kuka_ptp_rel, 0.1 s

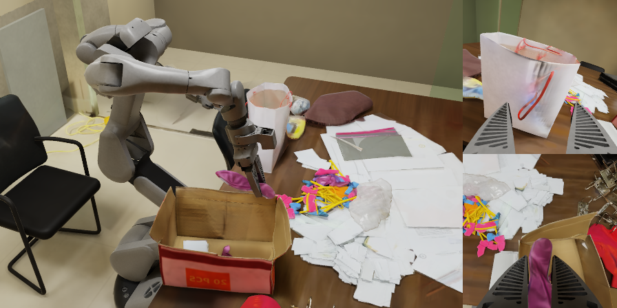R joints 69 -51 -142 -98 159 -52 -42, 552 -253 281, 29 5 -95, 10 -99 -2, 46. L joints 159 -18 -8 -166 -19 13 -16, 298 266 215, 93 2 -36, 14 -94 30, 119. Camera 902 -1456 1265, -29 77 -56, 94 35 0

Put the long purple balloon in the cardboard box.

R: PTP_REL {A1 0.45, A2 -0.99, A3 -0.18, A4 -0.10, A5 -0.60, A6 -1.11, A7 0.36}
R: GRIP(13.6)
